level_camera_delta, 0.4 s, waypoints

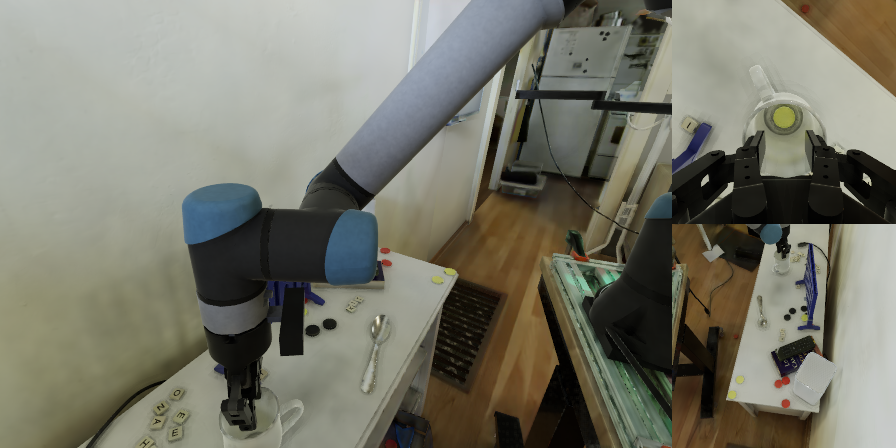R -111 410 301, 1 100 0, 7 -1 -100, 37. Camera 525, 1 42 91, 100 -1 0

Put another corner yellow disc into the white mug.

R604400576500500500500
